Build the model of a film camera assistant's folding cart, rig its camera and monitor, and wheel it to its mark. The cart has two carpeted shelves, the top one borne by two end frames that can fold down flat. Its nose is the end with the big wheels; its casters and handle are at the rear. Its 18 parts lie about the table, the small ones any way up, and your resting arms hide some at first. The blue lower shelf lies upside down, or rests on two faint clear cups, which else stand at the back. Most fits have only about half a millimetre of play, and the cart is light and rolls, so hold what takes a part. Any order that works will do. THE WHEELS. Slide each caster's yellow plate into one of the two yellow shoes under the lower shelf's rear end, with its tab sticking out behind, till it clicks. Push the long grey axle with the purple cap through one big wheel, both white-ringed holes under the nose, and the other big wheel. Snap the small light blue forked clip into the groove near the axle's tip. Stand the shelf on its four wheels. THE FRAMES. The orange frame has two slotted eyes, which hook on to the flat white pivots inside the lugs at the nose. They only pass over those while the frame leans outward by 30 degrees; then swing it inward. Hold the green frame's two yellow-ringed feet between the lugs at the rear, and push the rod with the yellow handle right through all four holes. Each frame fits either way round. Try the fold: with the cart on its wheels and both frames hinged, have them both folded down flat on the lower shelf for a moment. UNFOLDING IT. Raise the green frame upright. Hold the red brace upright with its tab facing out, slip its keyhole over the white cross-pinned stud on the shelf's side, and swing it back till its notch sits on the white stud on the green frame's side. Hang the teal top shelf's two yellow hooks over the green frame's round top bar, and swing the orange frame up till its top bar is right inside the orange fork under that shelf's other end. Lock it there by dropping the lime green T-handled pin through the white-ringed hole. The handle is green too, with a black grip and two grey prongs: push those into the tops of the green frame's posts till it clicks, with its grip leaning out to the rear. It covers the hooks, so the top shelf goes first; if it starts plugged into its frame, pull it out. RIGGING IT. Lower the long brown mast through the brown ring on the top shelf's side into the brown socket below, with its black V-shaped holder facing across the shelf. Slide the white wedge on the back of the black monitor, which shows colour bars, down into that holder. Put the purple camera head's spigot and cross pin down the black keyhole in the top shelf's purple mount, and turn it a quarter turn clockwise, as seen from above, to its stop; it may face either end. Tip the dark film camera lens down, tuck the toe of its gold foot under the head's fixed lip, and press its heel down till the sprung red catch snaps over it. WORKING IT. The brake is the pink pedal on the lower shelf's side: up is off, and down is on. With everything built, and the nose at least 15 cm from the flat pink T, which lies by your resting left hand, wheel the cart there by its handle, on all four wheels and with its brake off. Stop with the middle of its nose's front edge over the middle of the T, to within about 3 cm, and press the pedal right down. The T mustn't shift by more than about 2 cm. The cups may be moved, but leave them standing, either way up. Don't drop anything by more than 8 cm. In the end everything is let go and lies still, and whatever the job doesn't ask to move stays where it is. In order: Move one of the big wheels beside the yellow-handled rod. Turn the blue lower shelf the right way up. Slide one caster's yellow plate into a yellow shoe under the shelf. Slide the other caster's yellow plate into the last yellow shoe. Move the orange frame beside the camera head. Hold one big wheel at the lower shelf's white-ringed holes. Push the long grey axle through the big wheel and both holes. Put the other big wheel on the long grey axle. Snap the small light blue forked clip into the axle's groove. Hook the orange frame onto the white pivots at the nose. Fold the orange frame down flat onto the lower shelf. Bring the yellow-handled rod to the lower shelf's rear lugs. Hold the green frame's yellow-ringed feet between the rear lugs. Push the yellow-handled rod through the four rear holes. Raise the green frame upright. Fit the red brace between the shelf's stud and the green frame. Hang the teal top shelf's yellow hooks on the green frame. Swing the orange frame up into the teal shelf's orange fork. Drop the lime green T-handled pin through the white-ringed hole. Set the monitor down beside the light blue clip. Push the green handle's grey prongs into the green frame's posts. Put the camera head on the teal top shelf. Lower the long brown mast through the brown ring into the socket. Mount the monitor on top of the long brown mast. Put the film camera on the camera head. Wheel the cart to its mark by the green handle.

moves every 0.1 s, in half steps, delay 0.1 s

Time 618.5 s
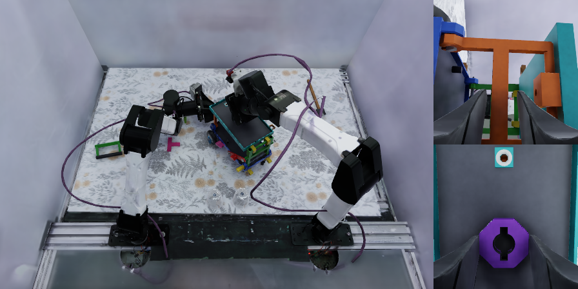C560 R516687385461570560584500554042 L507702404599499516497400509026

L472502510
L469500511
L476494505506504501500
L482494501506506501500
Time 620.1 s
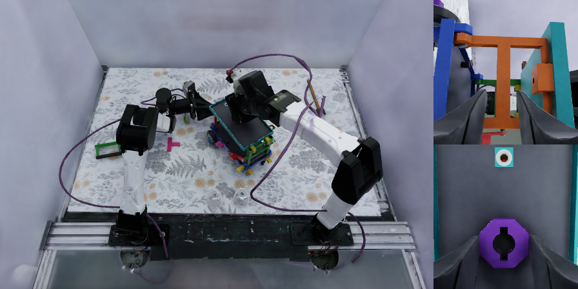C560 R516687385461570560584500554042 L500703407599499515498400506026

hold
hold
hold
hold
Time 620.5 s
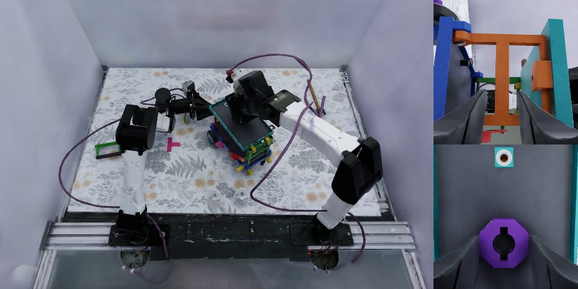C560 R516687385461570560584500554042 L499703407599498515498400506026

hold
L497502501499498506510
L495504502501496513510
L485510504503494528508
L477504503507492538500
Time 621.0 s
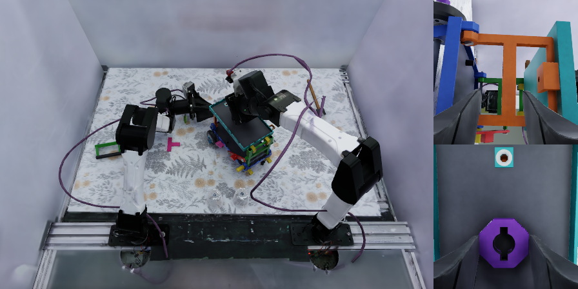C560 R516687385461570560584500554042 L499707408599503516502400509036

L469494502512492547500
L466496503516490555500
L464510498512492558500
L464528489508492562500
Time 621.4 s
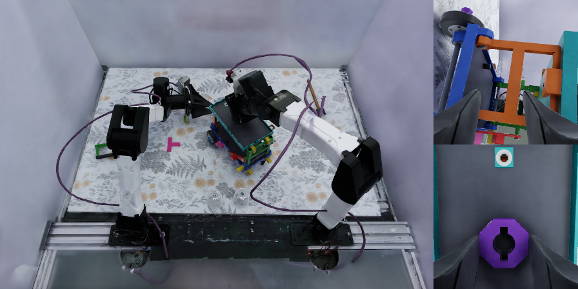C560 R516687385461570560584500554042 L495704411595522522522403502036

L460536483503492563500
L458532482505492563500
L455520483507492564500
L455508487512492564500
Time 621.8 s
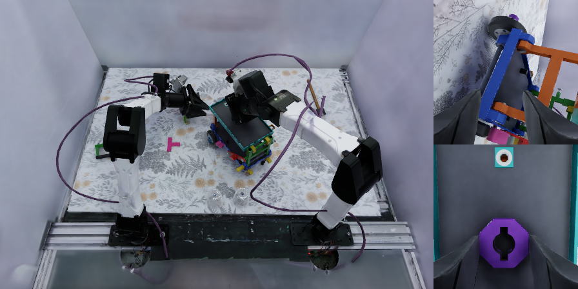C560 R516687385461570560584500554042 L490711411584547527548412503036

L457502488512494562500
L460500487512494562500
L460502487512496562500
L462502486512496564500
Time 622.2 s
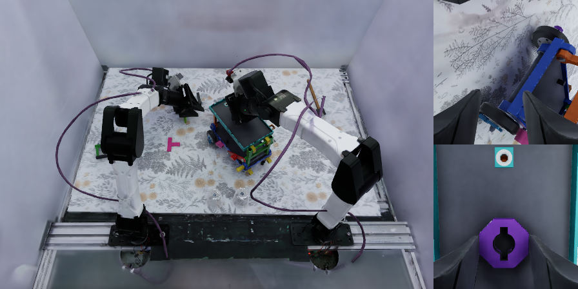C560 R516687385461570560584500554042 L482715413566567533570429504036

L464498487512496564500
L464494489514496563500
L458492491514496563500
L456490492514496563500
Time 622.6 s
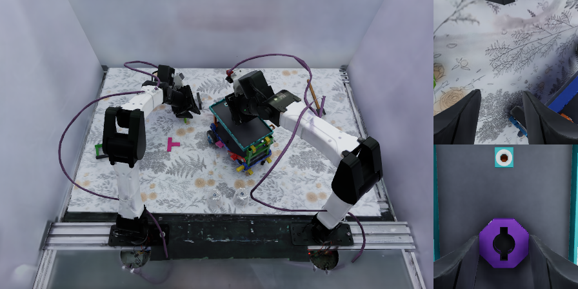C560 R516687385461570560584500554042 L478719412544582537587451504036

L457486494514494563500
L459484495512494558500
L466480494512496549500
L468476493510498542500
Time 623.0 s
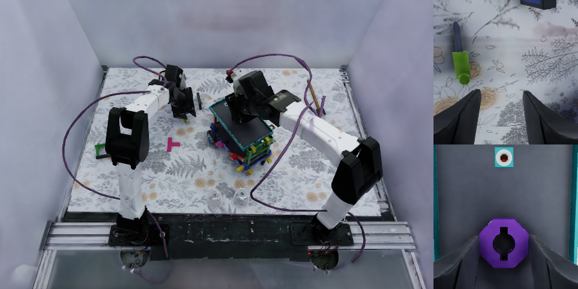C560 R516687385461570560584500554042 L473721413522588541596474506036

L470478494509498539500
L473478493510498537500
L479476493508500532500
L482478492507500529500
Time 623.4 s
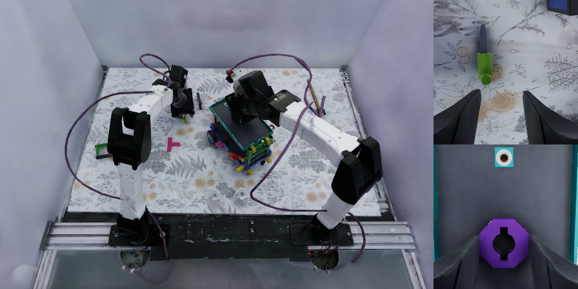C560 R516687385461570560584500554042 L470722413507589544599488508036

L482478492507500529500
L486478492505502524500
L491478492504502517500
L495480491503504512500
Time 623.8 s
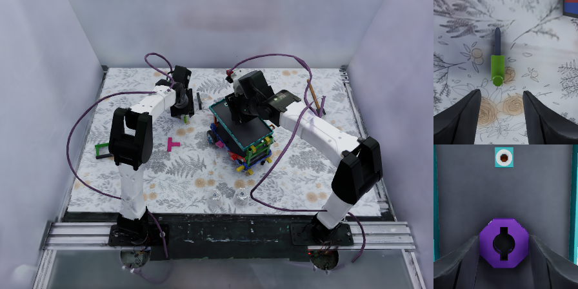C560 R516687385461570560584500554042 L468721414499589546600496509036

L496480489502504510500
L498482488500504509500
L500482489501504507500
L500482489501504507500
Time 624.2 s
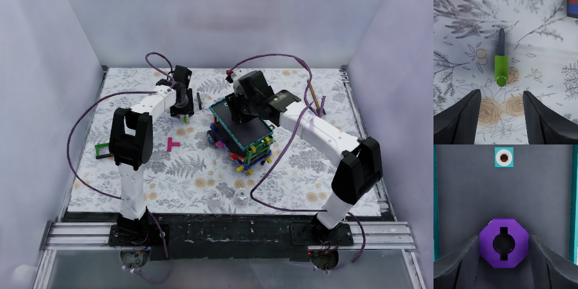C560 R516687385461570560584500554042 L467722413497589546600499508036

L501482494
L499482497
L498486499
L500492500
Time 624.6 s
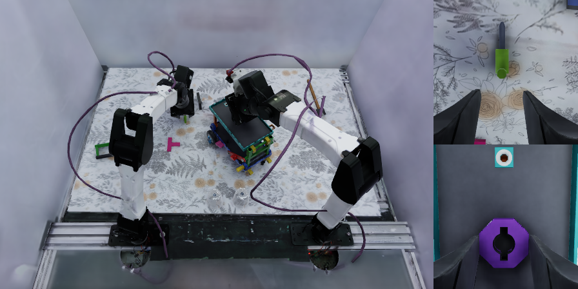C560 R516687385461570560584500554042 L467719412496588547600501507036

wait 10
L501518507
L501530513
L501530513
L499540517
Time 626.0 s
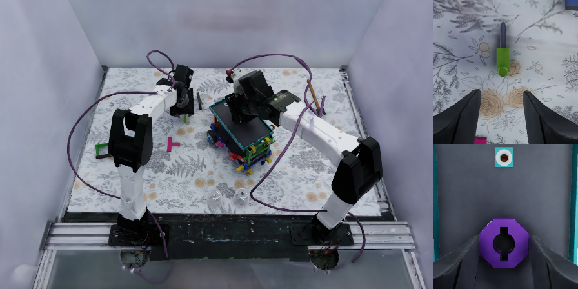C560 R516687385461570560584500554042 L468719413496588548600501507036

L499550517
L497554516497498501500
L498554514
L497544512
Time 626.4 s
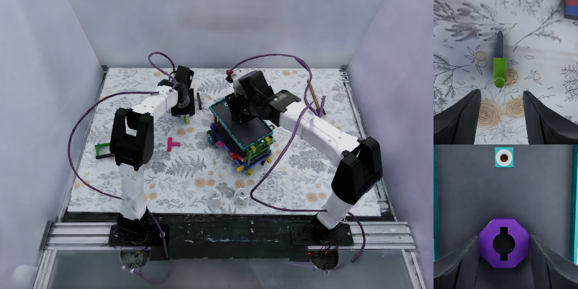C560 R516687385461570560584500554042 L468722414496588548600501507036

L495542511
L493542510
L494544513
L493548510
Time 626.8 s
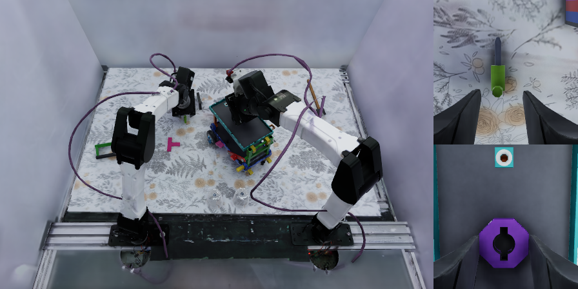C560 R516687385461570560584500554042 L468724416496588548600501507036

L495544507
L494538504
L495532502
L495530502
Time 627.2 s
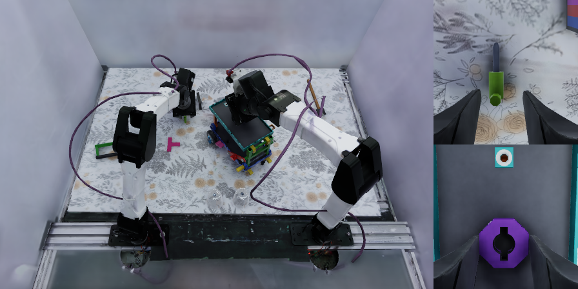C560 R516687385461570560584500554042 L469725416496588548600501507036

L493532501
L494532499
L494530499
L493524497
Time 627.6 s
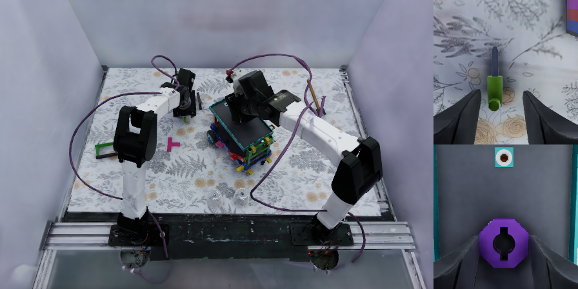C560 R516687385461570560584500554042 L469728417496588548600501507036

L493514495
L493508495
L494502498
L496500500
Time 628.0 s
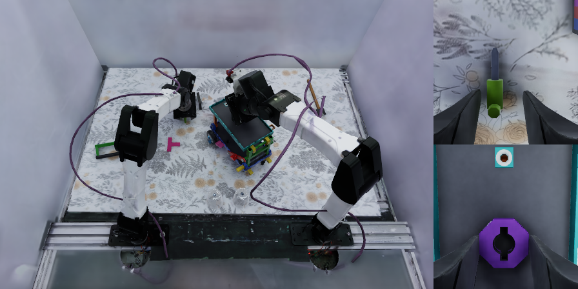C560 R516687385461570560584500554042 L469730416496588547600501507036

L496498500
hold
hold
hold
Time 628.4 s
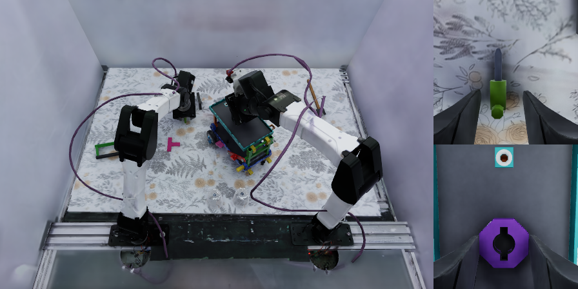C560 R516687385461570560584500554042 L468730416495588547600501507036

hold
L501498498500500500463
L501498498500500500463
L501500498500500500476
L501498498500500500488
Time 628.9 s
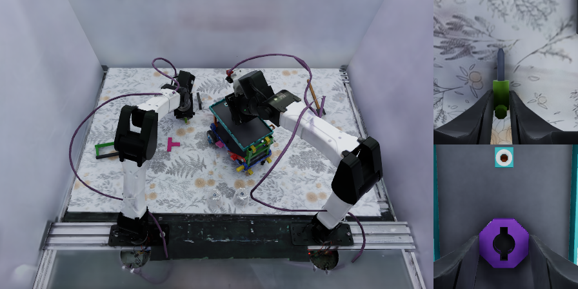C560 R516687385461570560584500554042 L468730416495588547600501507012

L501498498500500500488
L501500498500500500488
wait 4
L500498500500506500490
L498498499500512500490
L496496498500526500490
L493494495500538500490
L492492494498548499490
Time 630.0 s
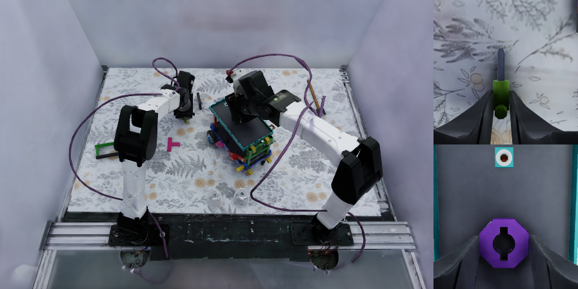C560 R516687385461570560584500554042 L468730417498588548600503499012

L490490493498554499490
L492488492498558499490
L493486491498560499490
L494486489498562499490
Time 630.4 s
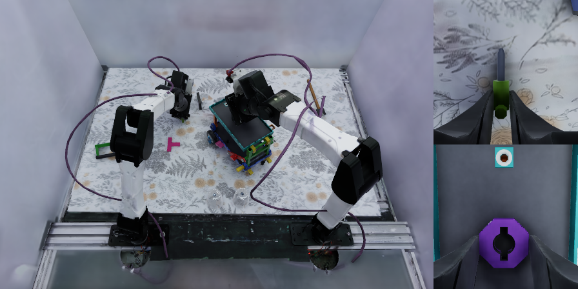C560 R516687385461570560584500554042 L466730416509588546597503476012

L494484489498562499490
L495482487499564497490
L496480485499564497490
L496478483496564498490
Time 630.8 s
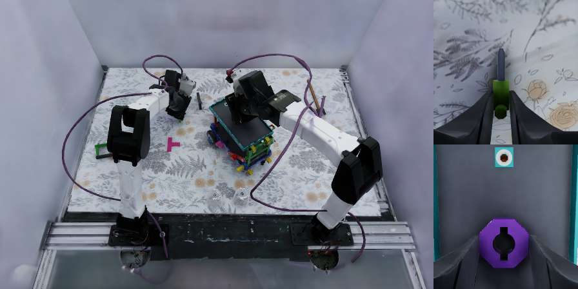C560 R516687385461570560584500554042 L465730416521588543587503451012

L497476481496564498490
L501474483496564498490
L502474490498564495490
L504476495499564493490
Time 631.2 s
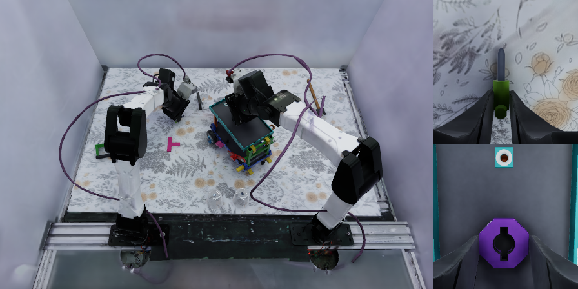C560 R516687385461570560584500554042 L463727413530589534570503429012

L505484493497564492490
L503494488496564494490
L505496485494564493490
L505492483494566493490
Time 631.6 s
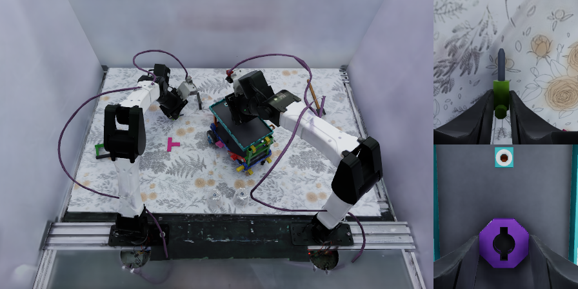C560 R516687385461570560584500554042 L461726412537590524548504412012

L505488485495564491490
L503488482495564491490
L503490477492564492490
L504494476491562492490
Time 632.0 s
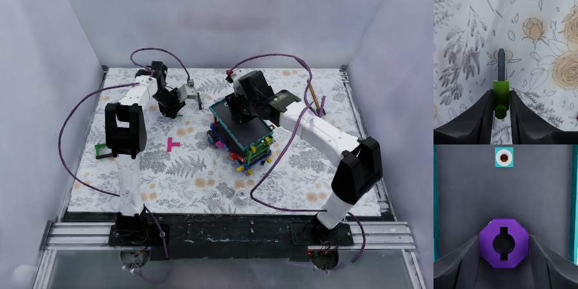C560 R516687385461570560584500554042 L459725412542590513522504402012

L503496473491560492490
L504506471489548491490
L506512472490534489490
L508514475490524489490
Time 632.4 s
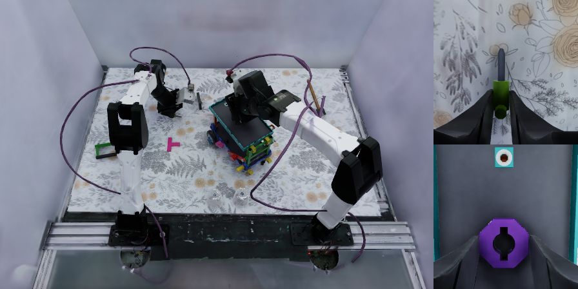C560 R516687385461570560584500554042 L458726411543590502498503400012

L512510481491516490490
L513510486492510488490
L514510488494504489490
L513512490494502489490
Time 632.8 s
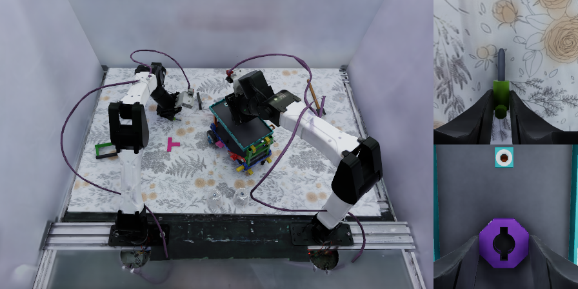C560 R516687385461570560584500554042 L458728409543590499492503400012

L513514490494500489490
L513510490494500489490
L513508490494500489490
L512504492494500489490
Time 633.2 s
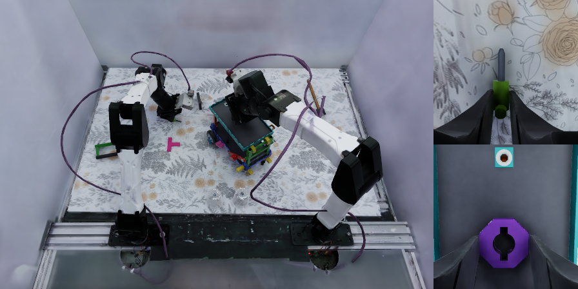C560 R516687385461570560584500554042 L458729409543590498492502400012

L513502490493500491490
L513502490493500491490
L513502490493500491490
L512502492493500491490
